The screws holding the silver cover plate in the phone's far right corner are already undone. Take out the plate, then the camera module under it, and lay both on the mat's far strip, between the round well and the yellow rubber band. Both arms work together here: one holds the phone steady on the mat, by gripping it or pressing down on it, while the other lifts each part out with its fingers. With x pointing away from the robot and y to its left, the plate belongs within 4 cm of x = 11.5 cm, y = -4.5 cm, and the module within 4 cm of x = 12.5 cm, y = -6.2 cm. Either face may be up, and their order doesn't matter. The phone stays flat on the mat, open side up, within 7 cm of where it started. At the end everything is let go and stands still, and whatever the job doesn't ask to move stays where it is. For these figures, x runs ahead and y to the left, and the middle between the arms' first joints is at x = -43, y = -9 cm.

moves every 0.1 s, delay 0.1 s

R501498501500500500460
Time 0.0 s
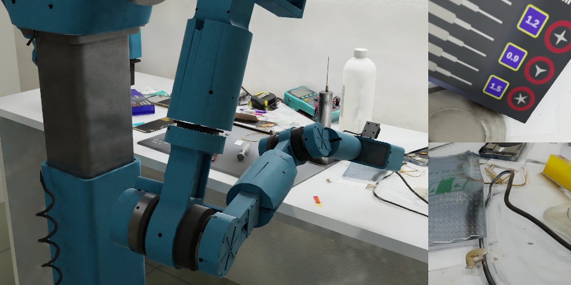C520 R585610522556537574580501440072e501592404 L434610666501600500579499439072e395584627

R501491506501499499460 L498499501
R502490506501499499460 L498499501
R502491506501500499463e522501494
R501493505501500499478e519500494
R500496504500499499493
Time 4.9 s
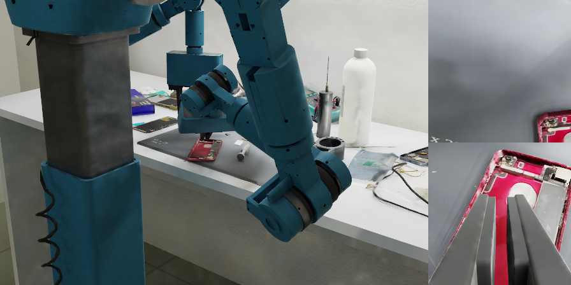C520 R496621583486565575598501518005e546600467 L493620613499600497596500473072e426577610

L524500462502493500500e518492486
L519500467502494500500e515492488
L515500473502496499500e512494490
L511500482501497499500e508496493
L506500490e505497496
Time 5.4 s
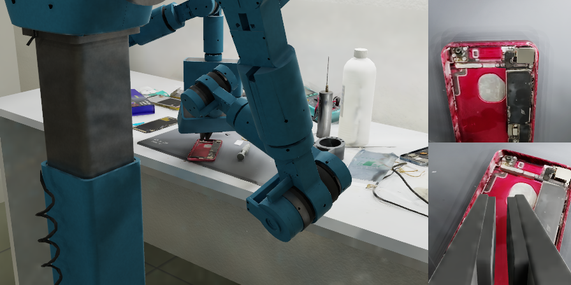C520 R496621583486565575598501518005e546600467 L503620597501600500599499483072e433573605

L502499496e503498498
hold
hold
hold
hold
R499503500 L499504500500500500460
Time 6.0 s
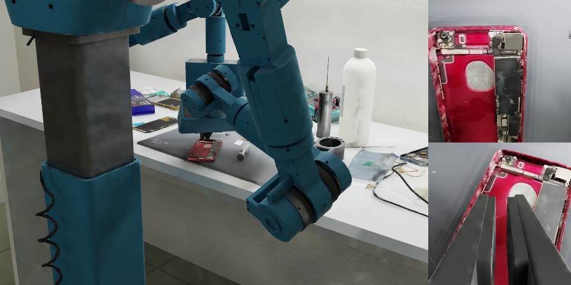C520 R496621583486565575598501518005e546600467 L503619596501600500599499483072e434573604

R498505499 L498507500500499500460
R498505499 L498508501500499500460
R497504499 L498507501500500500474
R498504499 L498506500500500501489
R499504499 L499506500500500501495
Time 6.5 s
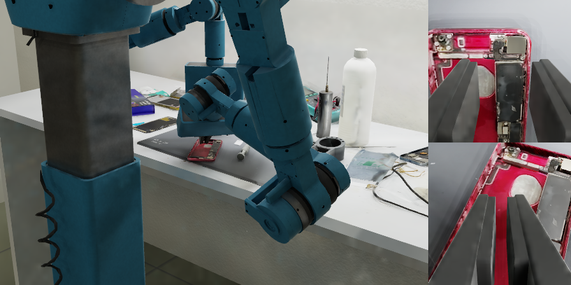C520 R495624582486565575598500519005e545600466 L503622596500600500599500484020e433574604

R499504499 L499505500e497500505
R499503500 L499504500e497500506
R499503500 L499504501
R499503500 L499504500
R499502500 L499503500
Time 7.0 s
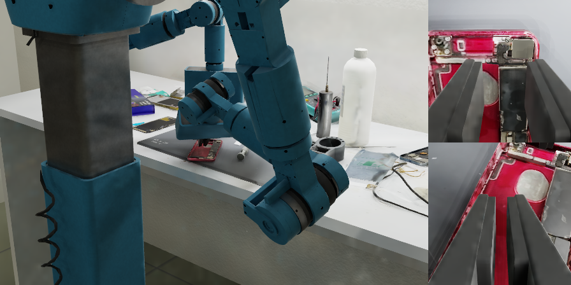C520 R495625582486565575598500519005e544600465 L502625596500600500599500484018e433574605

R499502499 L499503500
R499502499 L500503500
R500502500 L500503500
R500502500 L499503500
R500502500 L499502500
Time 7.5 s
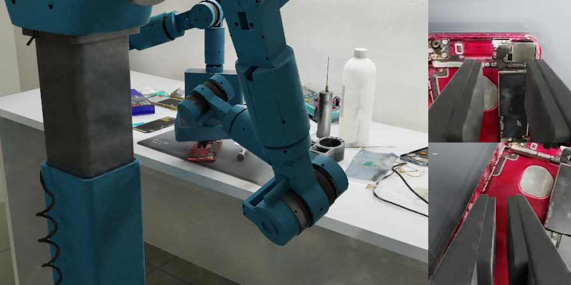C520 R494626582486565575598500519005e544600465 L502626596500600500599500484018e432575605

L500502500
R500502500 L500503501
R500502500 L499503500
R500502499 L499502500
R499502500 L500502500
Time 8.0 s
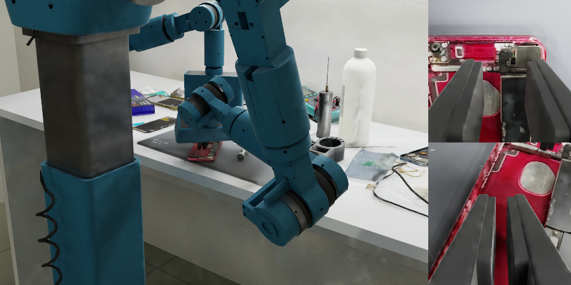C520 R494627582486565575598500519005e544601465 L502627596500600500599500484018e432575605

R499502500 L500503500
R500502500 L500503500
hold
hold
hold
